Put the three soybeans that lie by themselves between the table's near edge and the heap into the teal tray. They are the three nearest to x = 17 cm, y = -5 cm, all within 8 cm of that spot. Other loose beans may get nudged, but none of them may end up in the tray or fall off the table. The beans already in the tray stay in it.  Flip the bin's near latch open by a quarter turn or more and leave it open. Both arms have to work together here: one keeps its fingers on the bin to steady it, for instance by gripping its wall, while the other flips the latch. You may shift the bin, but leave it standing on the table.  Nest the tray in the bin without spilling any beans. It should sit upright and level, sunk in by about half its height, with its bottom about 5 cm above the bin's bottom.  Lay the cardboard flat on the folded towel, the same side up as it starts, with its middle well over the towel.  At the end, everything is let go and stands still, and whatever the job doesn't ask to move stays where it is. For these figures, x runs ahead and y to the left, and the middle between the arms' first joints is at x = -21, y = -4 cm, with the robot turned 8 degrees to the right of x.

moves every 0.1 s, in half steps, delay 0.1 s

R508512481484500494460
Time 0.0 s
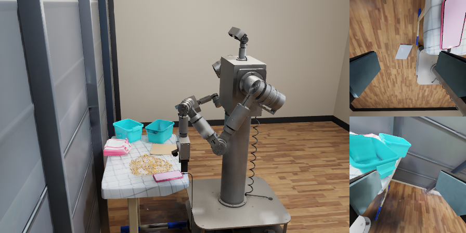C520 R503690782408537491479471593082e632666805 L508689579500600500492500600082e550663578

R516526465469498489460 L502504502
R521536448453498485474 L502504502
R528542439445498482492
R528544439443496482495e502490518
R528544439443496482500e498494520
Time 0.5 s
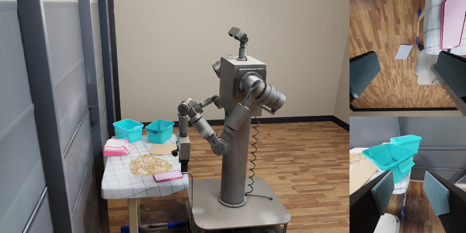C520 R508698767413540471475517595043e632665806 L508689579500600500492500600082e550663578

R528544441446498480500
R528544441446498480500
R526542440444496480500
R526542442444498480500
R526542442445498482500
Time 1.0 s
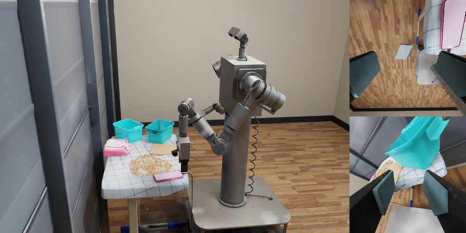C520 R515709750421532448480567571042e629667808 L508689579500600500492500600082e550663578

R528544441444496480500
R528546437444496480500
R528546437445496482500
R529546435445496482500
R526546436447496483500
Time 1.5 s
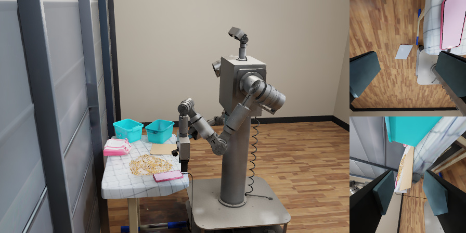C520 R522719732427511433492597525042e619672807 L508689579500600500492500600082e550663578

R521538448457498486500
R516532459469498489500
R510518479484498494500
R502508496
R502504504
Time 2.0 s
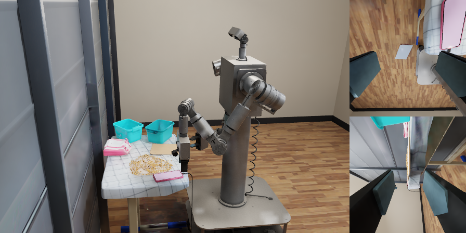C520 R525725722428499430499600500042e611678800 L508689579500600500492500600082e550663578

R504504504
R504504504
R502504504
R502502502
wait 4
R485502486
R469502473
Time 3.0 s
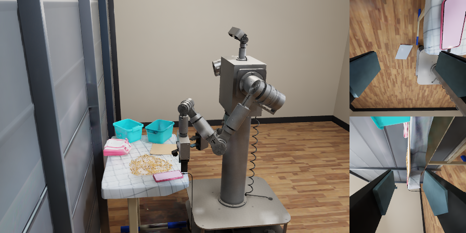C520 R525725722428500430499600501042e610678799 L508689579500600500492500600082e550663578

R467498471498502500491
R471498473498502500491
R474498475
R476498478
R487500487500500500466
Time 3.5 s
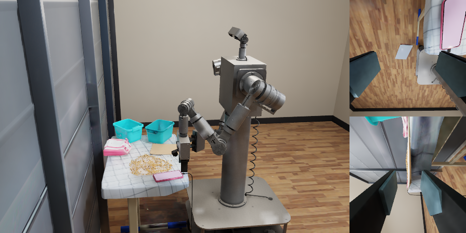C520 R517725715428499431500600500034e605680794 L508689579500600500492500600082e550663578

R496500496500500500466
R498500500502500500481
hold
hold
hold
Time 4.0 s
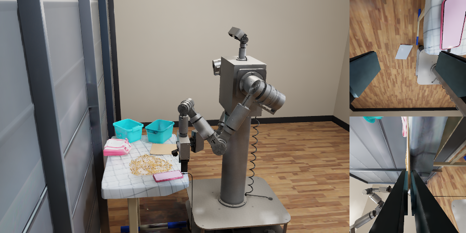C520 R516725714428500431500600500003e606680793 L508689579500600500492500600082e550663578

R499472492
R496444481
R494440477
R495446473
R496468483
R498490496
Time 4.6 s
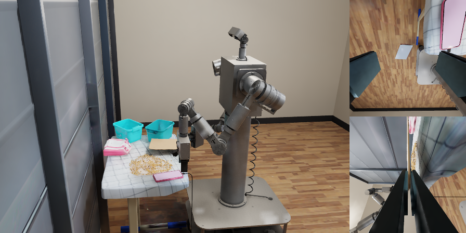C520 R515712709428499431499600500003e610679793 L508689579500600500492500600082e550663578

hold
hold
R492474481502496498498
R484446462506492499498
R459424448513494495498
R438420437517496492498
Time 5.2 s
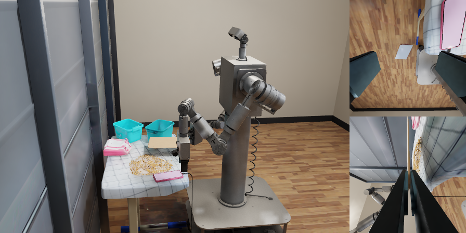C520 R512705702431508428504600507003e608680788 L508689579500600500492500600082e550663578

R416430439517500490498
R397450443520504486498
R387456448520508486498
R384458452520510486498
R379466462516516485498
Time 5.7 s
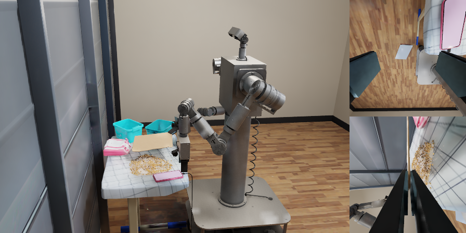C520 R485693688431531435517595527003e592681766 L508689579500600500492500600082e550663578

R376468471511520487498e364484456
R382478494507526495498
R386486515502534500498
R409502529496536502498
R422502538491536507498
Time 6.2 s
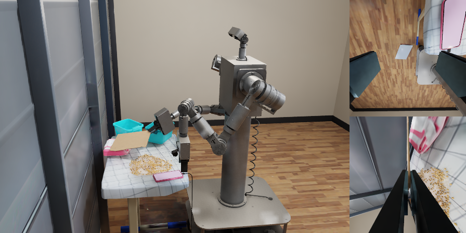C520 R455689689417537457530593522003e567676755 L508689579500600500492500600082e550663578

R436510538491534505498
R442506536493530505498
R457516526494520503498
R472526517496514504498
R485534509500508502498e468494521
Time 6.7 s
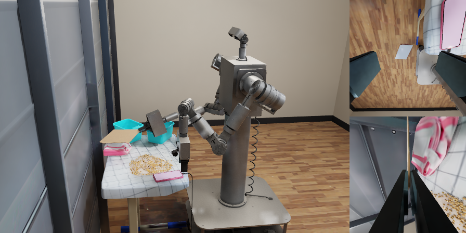C520 R442693697408531476530595508003e558673755 L508689579500600500492500600082e550663578

R494538503e467496527
R495526506502500496540
R496516502503502490540
R496514498503500486540
R496516496504500482540e474486501
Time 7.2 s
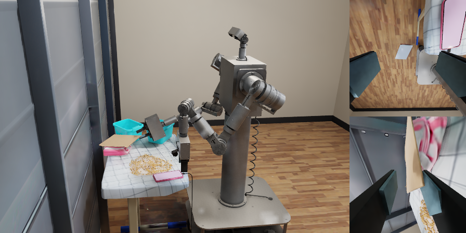C520 R441701696410538477536593510050e552671756 L508689579500600500492500600082e550663578

R496518500504500480524e465484505
R492514499506498482507
R494516499504500482500
R494516499504502480500
R494514497504500480500e460472498
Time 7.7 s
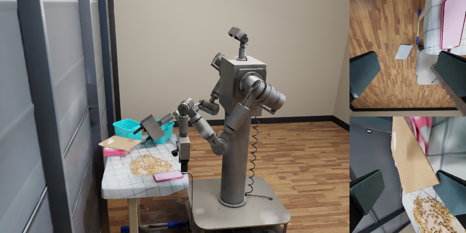C520 R440707697419555480553584514074e546667755 L508689579500600500492500600082e550663578

R494512495504500482500e457472504
R494510501505500488500
R496506500503500492500
R498504500
Re489494505
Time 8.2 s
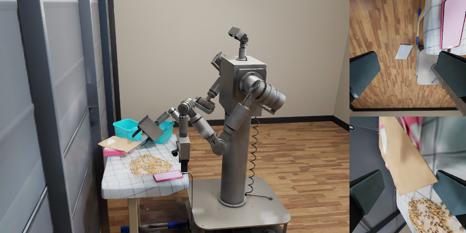C520 R439709696425564481562577516074e540662754 L508689579500600500492500600082e550663578

Re491496505
hold
hold
hold
hold
